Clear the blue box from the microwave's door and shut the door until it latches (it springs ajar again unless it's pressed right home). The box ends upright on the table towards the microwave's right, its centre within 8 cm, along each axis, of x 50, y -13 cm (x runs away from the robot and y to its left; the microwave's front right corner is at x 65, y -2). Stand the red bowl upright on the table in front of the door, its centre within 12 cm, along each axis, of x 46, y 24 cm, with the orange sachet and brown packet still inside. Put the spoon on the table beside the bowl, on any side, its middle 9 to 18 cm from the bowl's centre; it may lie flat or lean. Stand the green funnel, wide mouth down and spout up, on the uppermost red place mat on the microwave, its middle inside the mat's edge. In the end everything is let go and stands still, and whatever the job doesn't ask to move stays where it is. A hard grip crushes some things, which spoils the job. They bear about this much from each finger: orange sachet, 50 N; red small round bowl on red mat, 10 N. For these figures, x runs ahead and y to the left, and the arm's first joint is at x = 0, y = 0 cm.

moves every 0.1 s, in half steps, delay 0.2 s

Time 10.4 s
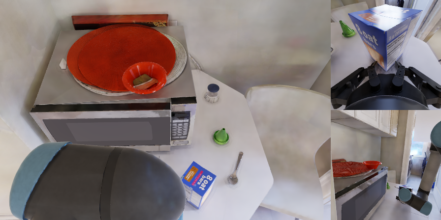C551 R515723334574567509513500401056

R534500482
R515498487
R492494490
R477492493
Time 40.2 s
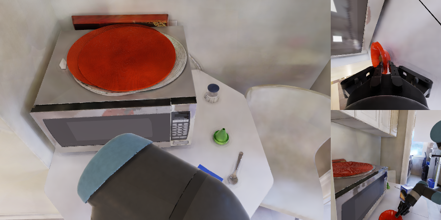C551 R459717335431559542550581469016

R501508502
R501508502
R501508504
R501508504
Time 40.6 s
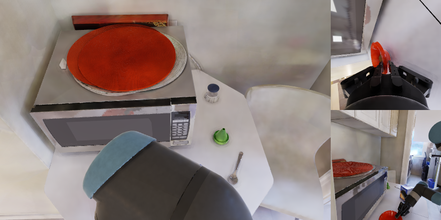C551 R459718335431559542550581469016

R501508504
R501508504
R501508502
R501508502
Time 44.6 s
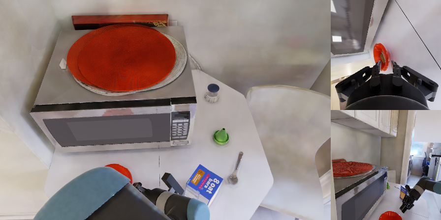C551 R470710331433562541553579467033

R604408634474488448500
R600378635477490444500
R583366622481494449500
R561378594486496458500
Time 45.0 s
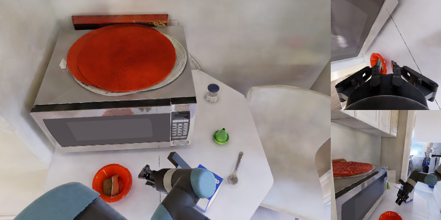C551 R482703344444577530568563463033

R538410563490498472500
R521442537496498482500
R509466520497500491500
R504482511
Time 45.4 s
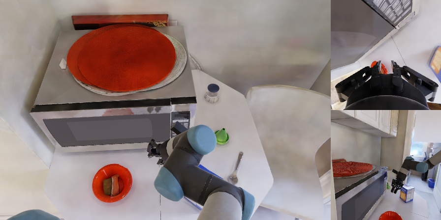C551 R489690355458587524578549461033

R500490506
R499494504
R499496504
R499496503
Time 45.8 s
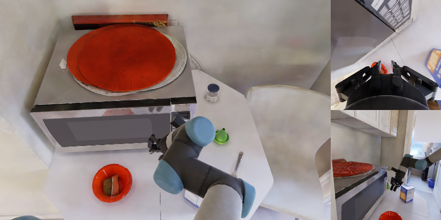C551 R490689356459588524579547461033

hold
hold
hold
hold
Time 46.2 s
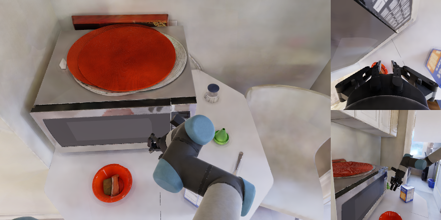C551 R490688356459588524579547461033

R535512509500500494500
R626538530495498479500
R751572545486496458500
R737570541485498461500
R831596532476496447500
R761576518478496461500
R695558509484498470500
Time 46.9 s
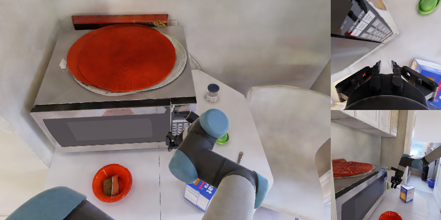C551 R514695361473594520585533460033

R748574491475496464500
R785584474470496461500
R746572473474496467500
R719566469474496473500
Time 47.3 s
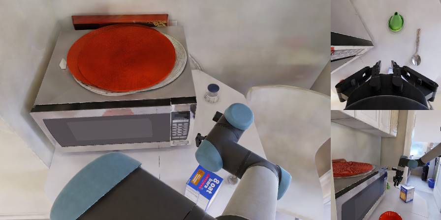C551 R544703363488599511590516459033

R645546475482498483500
R589532481488498489500
R549520488494498494500
R525514492
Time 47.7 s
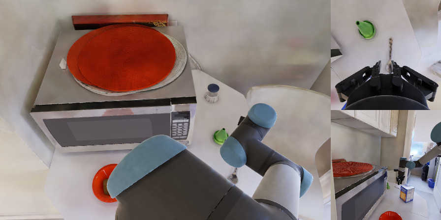C551 R569710359499600501591501459033

R513510494
R507508496
R503508497
R502506499
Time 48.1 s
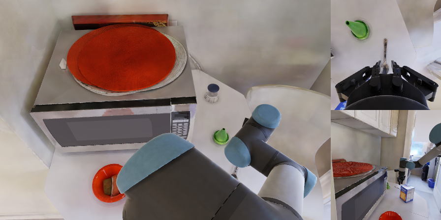C551 R571711359500600500592500460033

hold
hold
hold
hold
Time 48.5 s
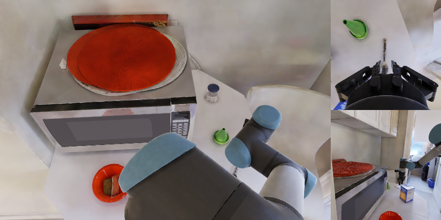C551 R571711359500600500592500460033

hold
R497508503500502500500
R496518508
R497526509500504500500
R497526509
R497528509500504500500
R495528510
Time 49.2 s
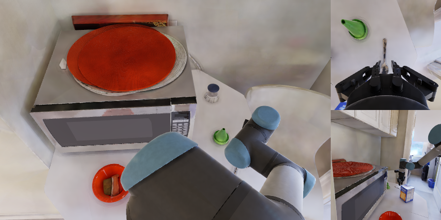C551 R571713359500600500591500459033

R495528510500504500500
R495526510
R494524508
R496518508
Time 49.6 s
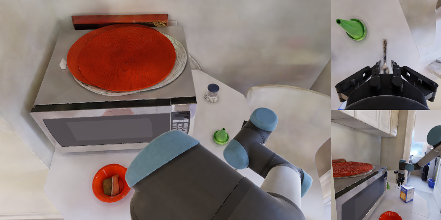C551 R571717360500600500591500458033

R497518505
R497516503
R497516503
R498516501
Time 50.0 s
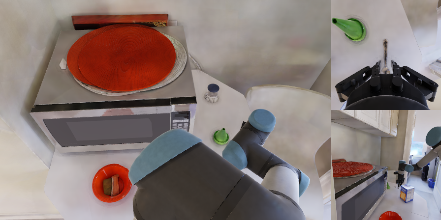C551 R571719361500600500590500457033

R498516501
R496516501
R496514499
R496514499
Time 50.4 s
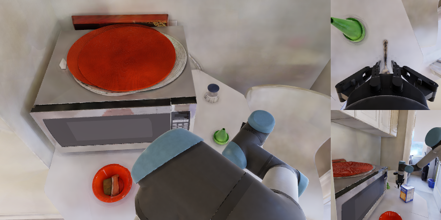C551 R571721361501600500590500457033

R496514499
R495512497
R495512497
R495512497
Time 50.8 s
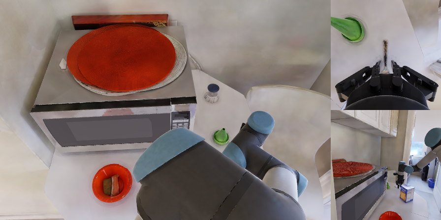C551 R571722361501600500590500457033

R495512497
R495514497
R495514497
R494514496
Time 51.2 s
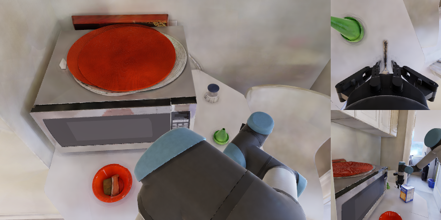C551 R571723361501600500590500457033

R494512496
R494512496
R495510497
R495508497
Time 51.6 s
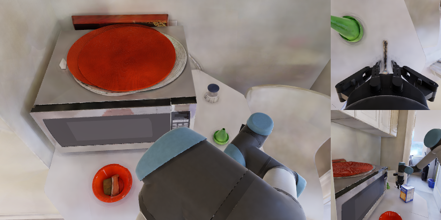C551 R571724361501600500590500457033

R495508497
R495506497
R495504497
R495504497
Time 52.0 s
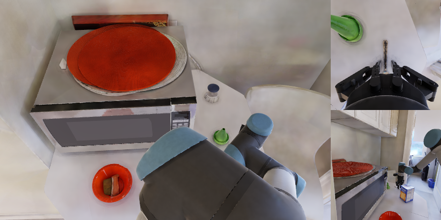C551 R571725361501600500590500457033

R495502497
R497502499
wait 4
R500500500500502500467
R500500500500502500467
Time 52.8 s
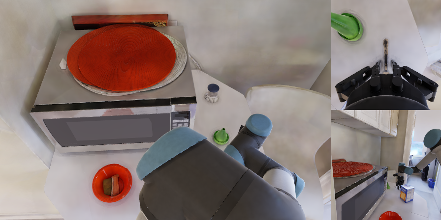C551 R570725361500600500590500457033

R500498500500502500467
R500498500500500500468
R500498500500500500484
R500498500500500500492
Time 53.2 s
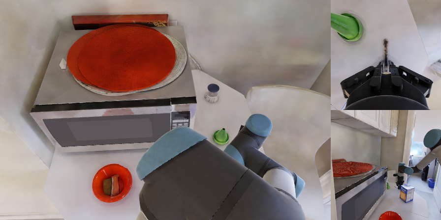C551 R570725361500600500590500456008

R500486500500500500492
R500474500500500500492
R500462500
R503454501
R503460503
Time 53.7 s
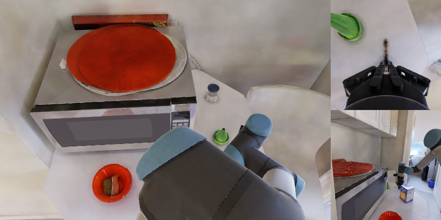C551 R570723361500600499590500456008

R503468503
R504478505
R504484505
R504486505
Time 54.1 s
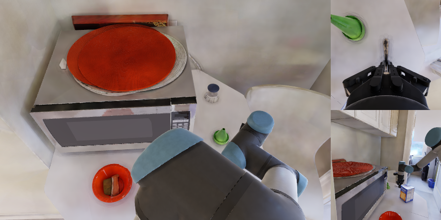C551 R570721360500600499590500456008

R504488505
R504490505
R503492503
R503496501
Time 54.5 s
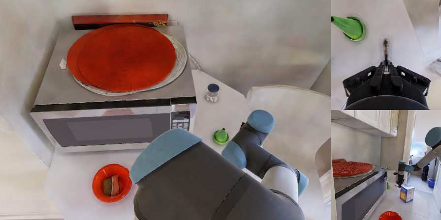C551 R570720361500600500590500456008

hold
hold
hold
hold
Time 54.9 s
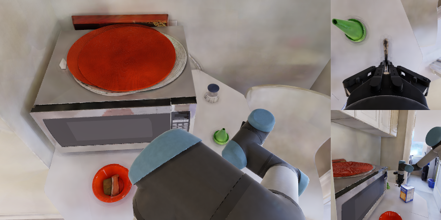C551 R570719361500600500590500456008

R492484501500498500492
R469438502500492500492
R434370499500486500492
R391302490500478500492
R350248474498472501492
R370292472498476501492
R353280452498474501492
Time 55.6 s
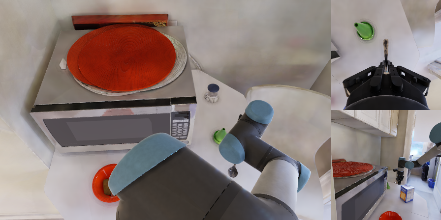C551 R562701361501600501592500462008

R346288436498474501492
R378338444498480501492
R380350437498480501492
R404386446498484501492
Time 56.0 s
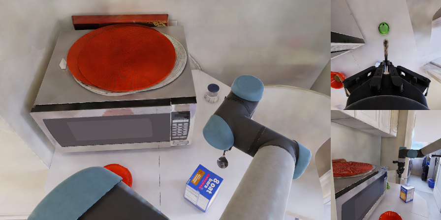C551 R545674356501600500596499472008

R432422460501488502492
R455454473501492502492
R475478483
R486494490
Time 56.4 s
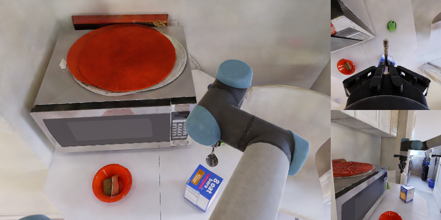C551 R535661351501600501598500478008

R491500492
R494504496
R497504497
R500504500
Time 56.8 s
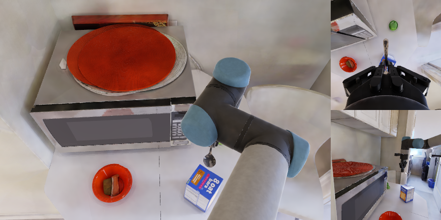C551 R533660350500600501598500479008

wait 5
R495512504
R474540511499498498492
R443584519499494498492
R404634522500488500492
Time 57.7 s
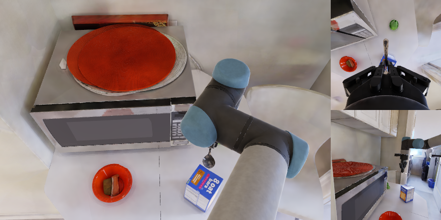C551 R532662350500600501598500479008

R365678518498484501492
R332712503498482501492
R360672498498484501492
R345680478500484500492
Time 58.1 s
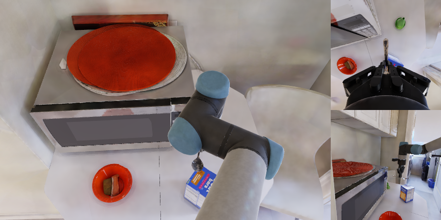C551 R521677353500600500599500484008

R336680458500482500492
R325684438500482500492
R361642443500486500492
R368630434500486500492
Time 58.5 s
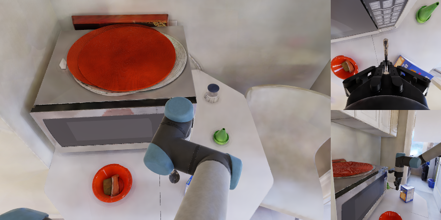C551 R502700350500600500600500491008

R387606434500488500492
R409584442500490500492
R437558456500494500492
R461536471
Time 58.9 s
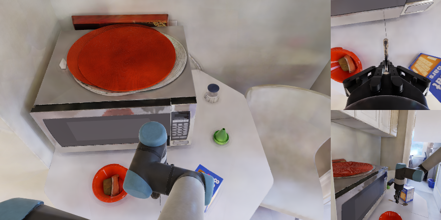C551 R486715343500600500600500497008

R480520484
R491510491
R496504495
R497502497
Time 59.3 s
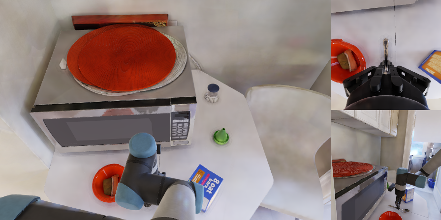C551 R482719340500600501600500498008

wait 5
R502504499
R502508499
R502512499
R500514500
R500514500
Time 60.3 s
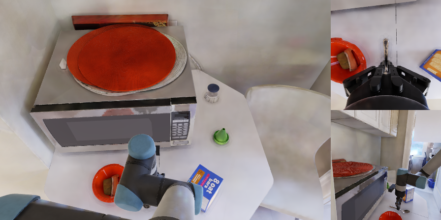C551 R481720339500600500600500498008

R501512502
R501512502
R501510502
R500510500
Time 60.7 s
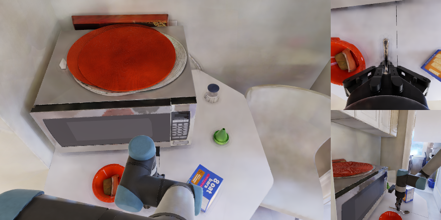C551 R481721339500600500600500498008

R502510499
R502508499
R500508500
R500508500
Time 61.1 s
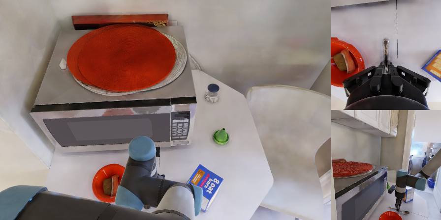C551 R481722339500600500600500498008

R500508500
R500508500
R500508500
R502508499
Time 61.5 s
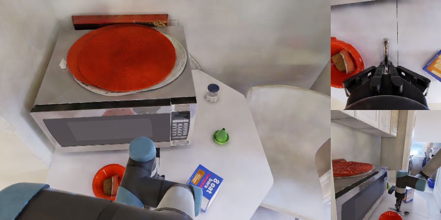C551 R481723339500600500600500498008

R502508499
R500506500
R501504502
hold
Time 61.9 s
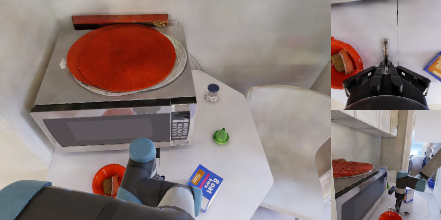C551 R481724339500600500600500498008

hold
hold
hold
R501488502500500500525
R501474502500500500525
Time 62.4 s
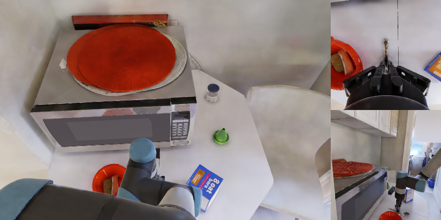C551 R481725339500600500600500498008

R501464502500500500525
R501454502500500500525
R501448502500500500512
R501446504
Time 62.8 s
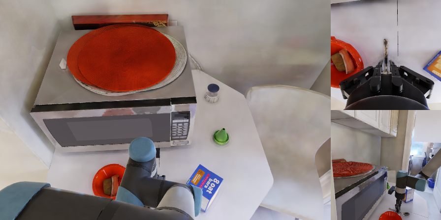C551 R481722339500600500600500498033

R501444504
R501444504
R501456504
R501468504
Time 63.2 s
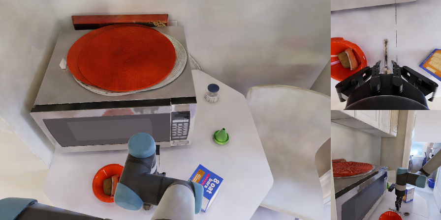C551 R481717339500600499600500498033

R501478502
R501486502
R501490502
R501496502
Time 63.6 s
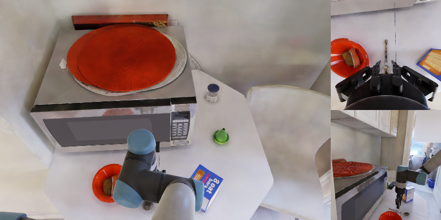C551 R481713339500600499600500498033

hold
hold
hold
hold
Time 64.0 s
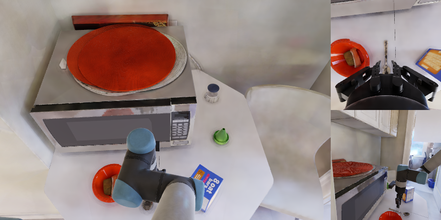C551 R481712339500600500600500498033

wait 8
R509494503500506500500
R532480519499524503500
R566458539496550508500
R604430560493578511500
R642402573490604514500
